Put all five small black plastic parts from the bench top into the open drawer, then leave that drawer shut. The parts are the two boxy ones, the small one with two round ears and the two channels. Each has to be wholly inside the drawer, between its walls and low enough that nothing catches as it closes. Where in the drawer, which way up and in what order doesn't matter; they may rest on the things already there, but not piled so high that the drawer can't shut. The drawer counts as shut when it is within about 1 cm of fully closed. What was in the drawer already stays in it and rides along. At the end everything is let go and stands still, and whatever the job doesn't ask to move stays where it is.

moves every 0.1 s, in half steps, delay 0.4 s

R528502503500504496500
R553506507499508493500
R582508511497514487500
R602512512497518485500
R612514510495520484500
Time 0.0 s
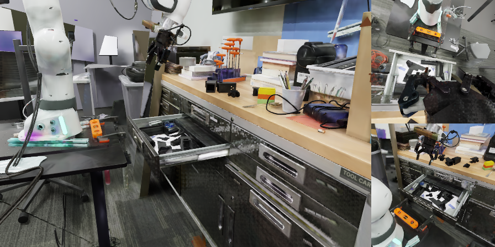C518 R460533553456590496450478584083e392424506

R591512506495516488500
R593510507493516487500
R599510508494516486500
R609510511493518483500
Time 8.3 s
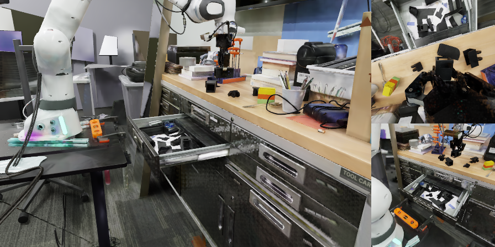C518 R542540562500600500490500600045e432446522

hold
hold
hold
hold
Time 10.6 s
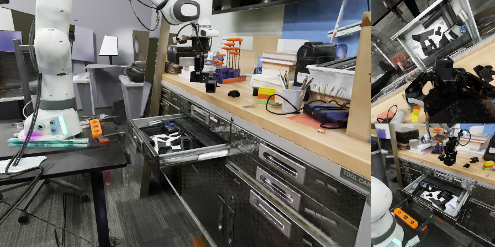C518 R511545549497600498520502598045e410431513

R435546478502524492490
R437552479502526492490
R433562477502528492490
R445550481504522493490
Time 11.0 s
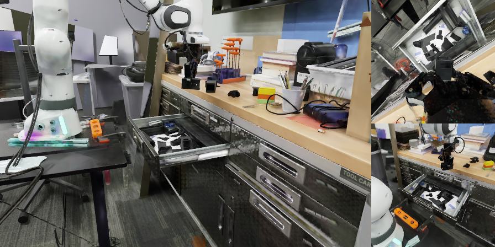C518 R502553545497600499529502596045e407429511

R447554482504522493490
R448558482504526493490
R447570482504528493490
R455558486503524495490
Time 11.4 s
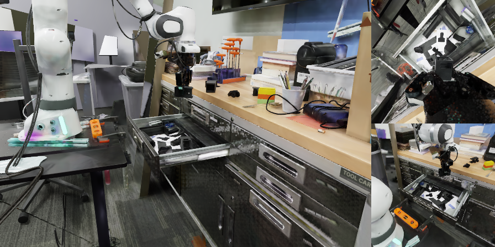C518 R495562543497600498539503592045e406428510

R459566488503524495490
R463574488503528495490
R462586487503530495490
R469570491503524495490
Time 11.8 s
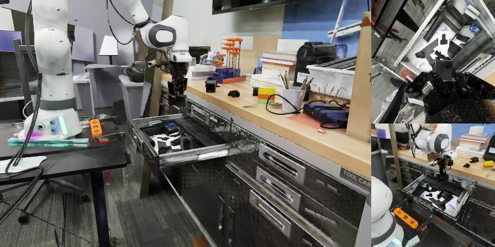C518 R488571540498600499547502588045e407429511

R471574492503526495490
R472576493503528495490
R470586489503532495490
R475568492503526495490
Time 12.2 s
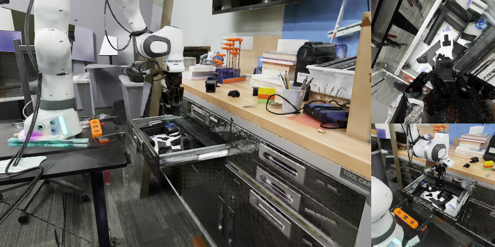C518 R484581538498600498555503584045e411431513

R473572491503520495490
R475574492503516495490
R472576493503514495490
R474570489500512496490
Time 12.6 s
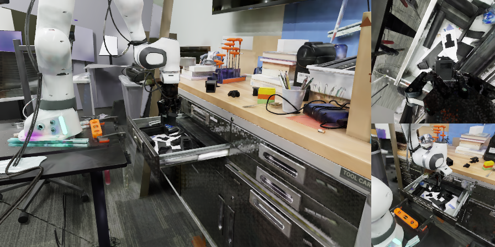C518 R481591537498600499562502579045e416434516

R481562488500510496490
R489550490501510494490
R496540495503508495490
R500534496503508495490
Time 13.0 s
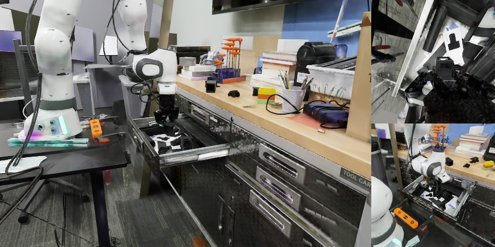C518 R477603536498600499566502575045e424440520

R502528496503508495490
R503524495503508495490
R503520495501506494490
R503514495501506494490
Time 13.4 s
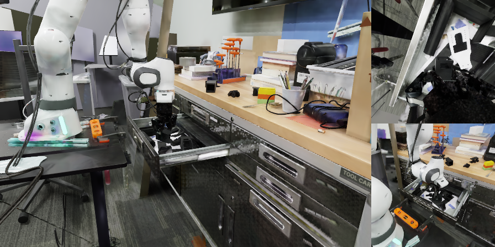C518 R475609536498600499567503575045e429444523

R498510495501506494490
R495508493501506494490
R492504494503506495490
R493502492503506495490
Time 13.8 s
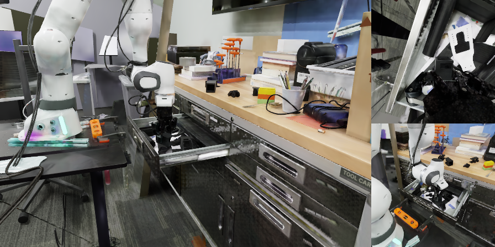C518 R475613536498600499567502574045e432447523

R495500493503506495490
R496498491501504494490
R496498491501504494490
R496498491501504494490
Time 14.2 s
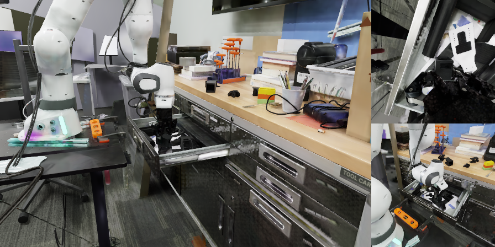C518 R475614536498600499567502574045e433448524

R493498492500504496515
R492498494499502497515
R496498495500500500515
R498496499500498500510
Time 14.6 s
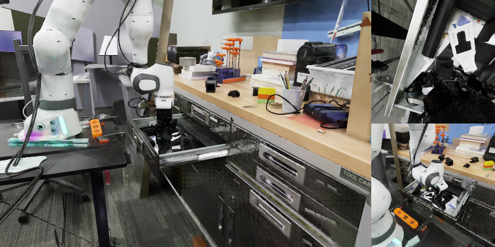C518 R475615535499600500569501573045e434449523

hold
R501496503
hold
hold
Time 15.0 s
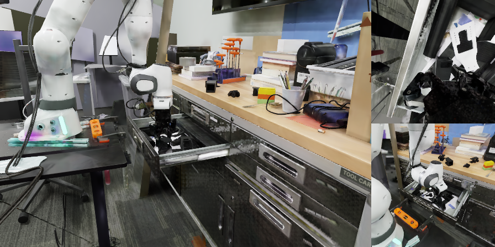C518 R474615534500600500569500572059e434449523

hold
hold
hold
hold
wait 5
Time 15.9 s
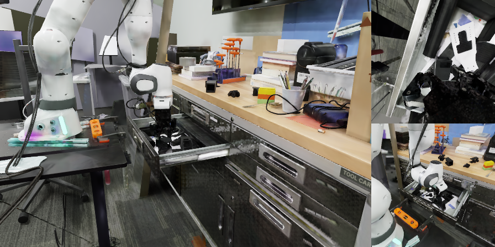C518 R474615535500600500569500573060e433448523

R497478496
R497454496
R510414498
R523382498
R541362499499508502500
R553352498499512502500
R564356499499518502500
R573362497499520502500
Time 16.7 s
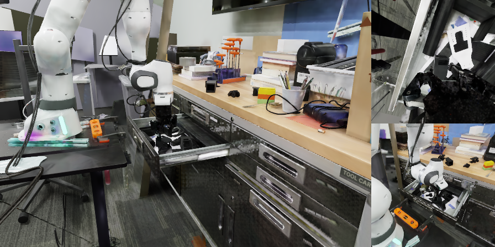C518 R477607535500600500569500573060e427443521

R585372496497522501524
R592380496496522500524
R602390494495522502522
R611398494493522501513
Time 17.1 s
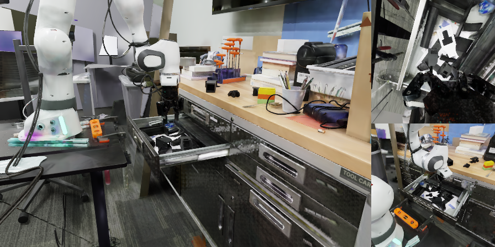C518 R485585536500600502572499569060e414433516

R621406492493522501505
R628414491490522502500
R624434490490522502500
R621454488490520502500
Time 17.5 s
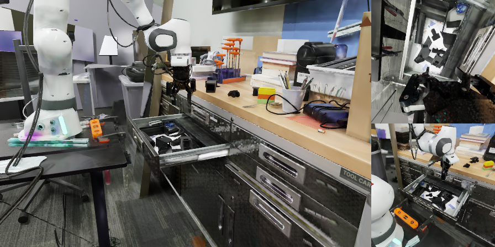C518 R496569538500600503578498563081e408429512

R617472486489520503500
R590494486491516504500
R591500488491516504500
R597498491492516503500
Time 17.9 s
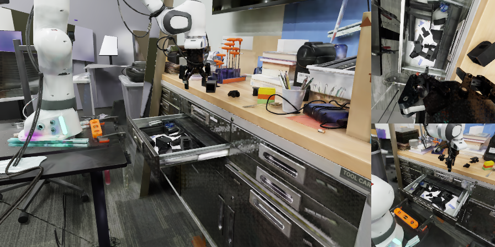C518 R513551539502600504583496556083e410430512

R607492492494518504500
R590498492494516504500
R592502491494516504500
R590508490494516504500
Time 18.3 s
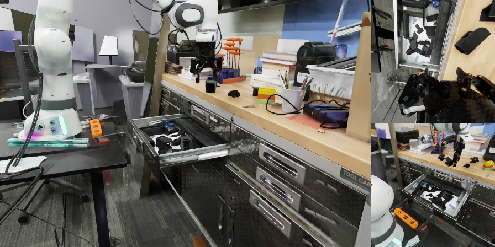C518 R523548539501600503585498553083e415433514

R589510489494516504500
R584512489494516504500
R571514489492514503500
R562516489493512501500
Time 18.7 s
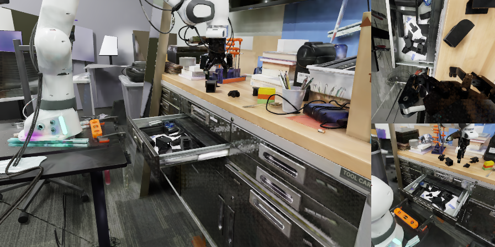C518 R534544540501600503588498548083e422438517

R555516490495512502500
R548518489495512502500
R545518487494512504500
R541518485494512504500
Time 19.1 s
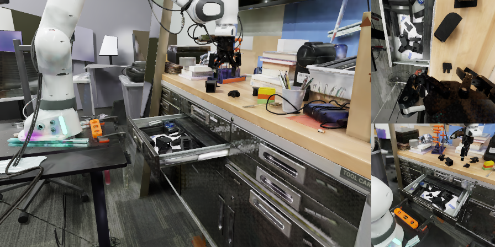C518 R542543540501600502589498546083e428442519

R541518485494512504500
R541518485495510502500
R534520486495510502500
R528520485495510502500
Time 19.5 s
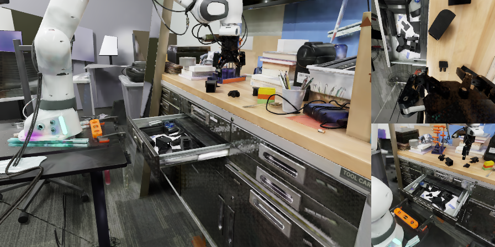C518 R546542541501600502590498544083e431445520

R521522486496510503500
R519520485496508503500
R517520484494508504500
R517520484494508504500
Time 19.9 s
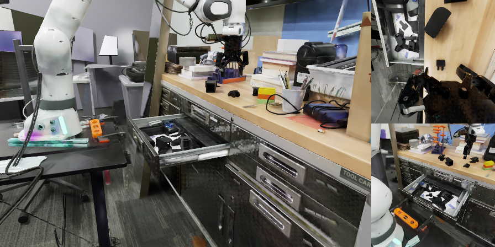C518 R549542541501600502590498543083e433447520

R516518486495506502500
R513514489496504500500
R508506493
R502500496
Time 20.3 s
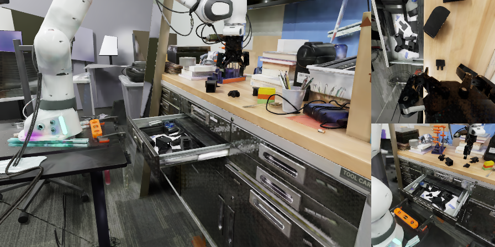C518 R550543540500600502591499542083e434448520

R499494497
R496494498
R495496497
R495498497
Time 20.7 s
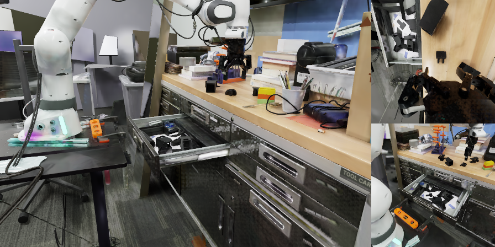C518 R552545539500600500592500540083e436450521

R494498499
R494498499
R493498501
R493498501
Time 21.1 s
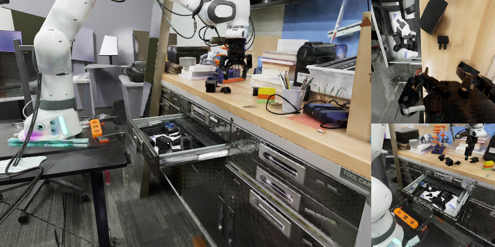C518 R552545539500600500592500540083e436450521

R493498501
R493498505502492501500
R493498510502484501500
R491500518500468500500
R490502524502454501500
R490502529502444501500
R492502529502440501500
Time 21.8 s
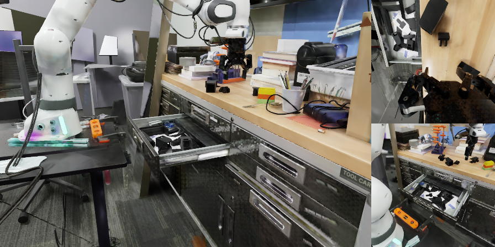C518 R552545539500600499591500541083e436450521

R493502528502438501500
R493502528502438501500
R495500527504438500500
R496500525504438500500
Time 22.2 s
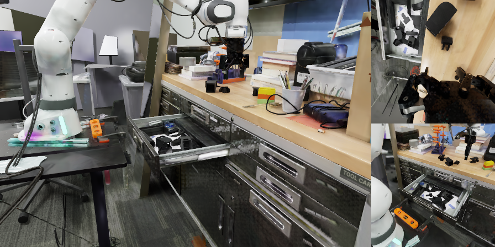C518 R551545542500600499582501557083e436450522

R498500526504438500500
R499500524503438499500
R500502527503438499500
R500502527503438499500
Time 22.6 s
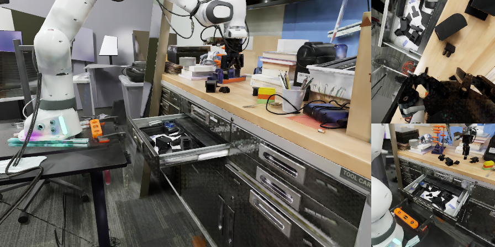C518 R550545547499600498562502578083e436450522

R502502528505438498500
R504500527505438498500
R505500525505438498500
R507500526504436497500
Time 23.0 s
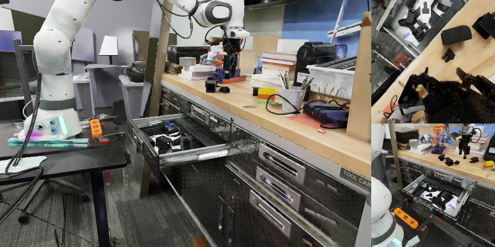C518 R548545551499600498537502593083e436450522

R509500527504438497500
R509500527504440497500
R512498520504454497500
R513498518504458497500
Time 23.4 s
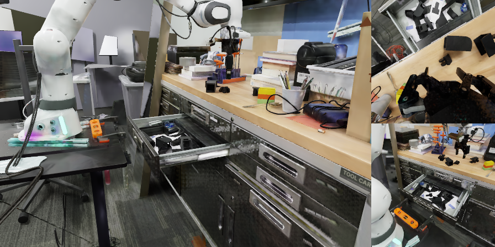C518 R547546555499600498509502600083e436450522

R514500516504460497500
R514500516505460498500
R514502516505462498500
R516502517505464498500
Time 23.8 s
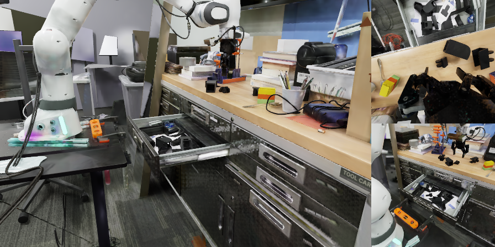C518 R546546558499600498483502599083e436450522

R517502511504472497500
R519502507504482497500
R518502505504488497500
R519504503504490497500
